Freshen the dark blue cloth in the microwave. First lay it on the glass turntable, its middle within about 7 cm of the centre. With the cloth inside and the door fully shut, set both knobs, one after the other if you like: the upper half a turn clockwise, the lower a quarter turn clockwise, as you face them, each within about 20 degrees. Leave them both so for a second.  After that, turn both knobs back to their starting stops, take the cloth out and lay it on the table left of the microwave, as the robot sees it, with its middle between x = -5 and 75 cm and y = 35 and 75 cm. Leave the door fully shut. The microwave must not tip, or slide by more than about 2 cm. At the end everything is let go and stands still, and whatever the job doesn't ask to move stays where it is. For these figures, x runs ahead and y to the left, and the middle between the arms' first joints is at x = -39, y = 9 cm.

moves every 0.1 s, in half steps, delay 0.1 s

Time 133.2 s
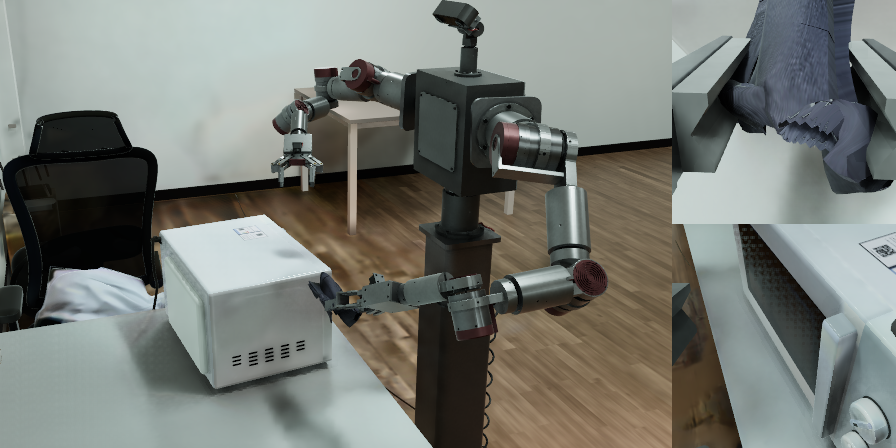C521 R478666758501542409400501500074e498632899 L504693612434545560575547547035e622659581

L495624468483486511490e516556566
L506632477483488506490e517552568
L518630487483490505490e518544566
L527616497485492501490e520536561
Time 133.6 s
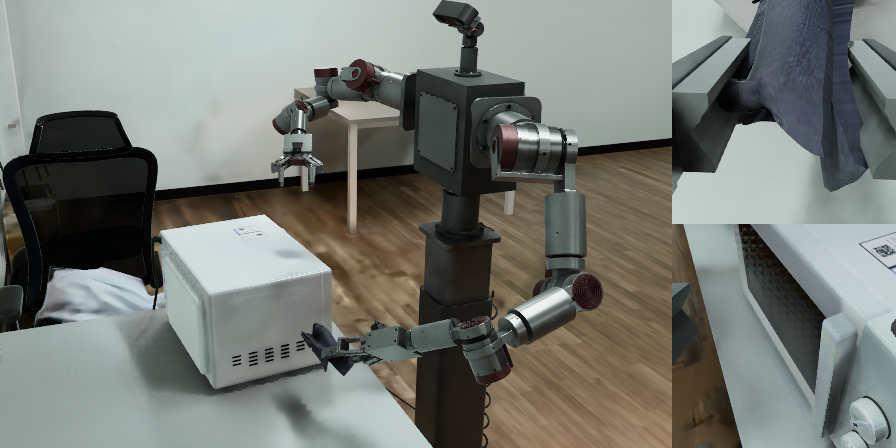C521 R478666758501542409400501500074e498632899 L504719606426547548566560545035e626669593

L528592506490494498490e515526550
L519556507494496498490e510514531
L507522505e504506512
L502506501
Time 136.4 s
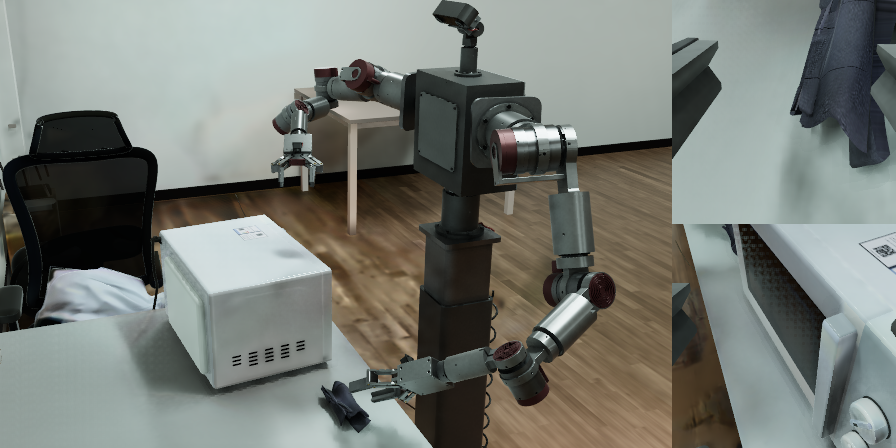C521 R478666758501542409400501500074e498632899 L520727600425550543566561544059e636670600

L514460492
L505480498
L503496499
hold
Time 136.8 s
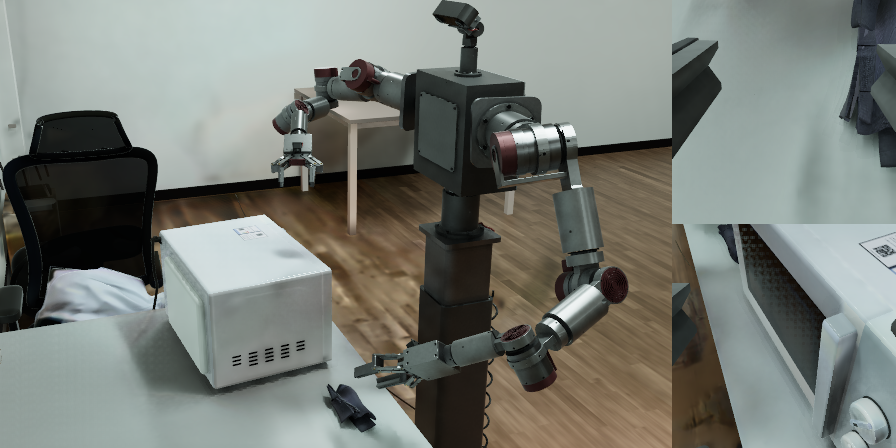C521 R478666758501542409400501500074e498632899 L521722599425550543566562543059e639668598

hold
hold
hold
hold
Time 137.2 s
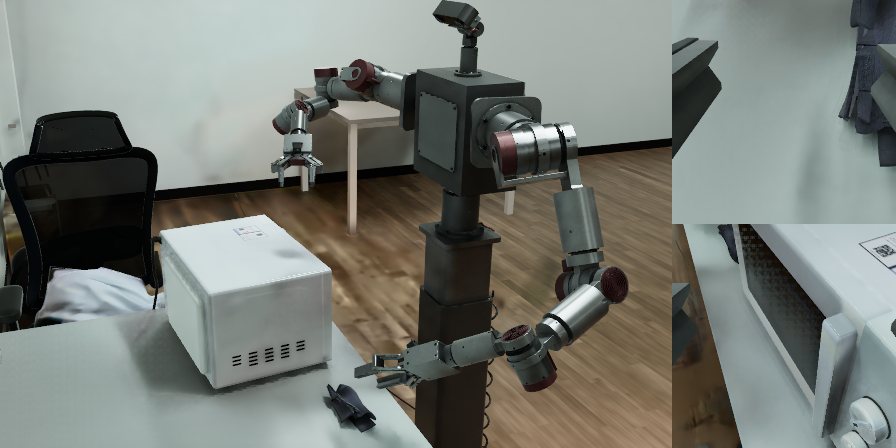C521 R478666758501542409400501500074e498632899 L521722599425550543566562543059e640668598

hold
hold
hold
hold
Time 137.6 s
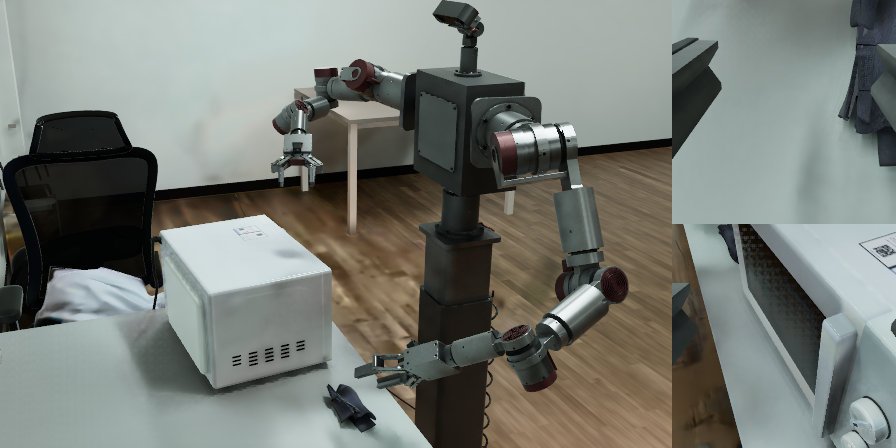C521 R478666758501542409400501500074e498632899 L521722599425550543566562543059e640668598

hold
hold
hold
hold
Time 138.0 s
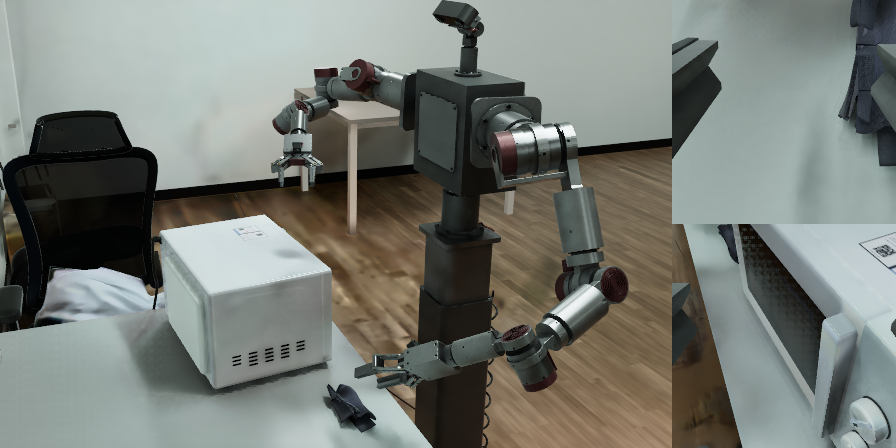C521 R478666758501542409400501500074e498632899 L521722599425550543566562543059e640668598

done
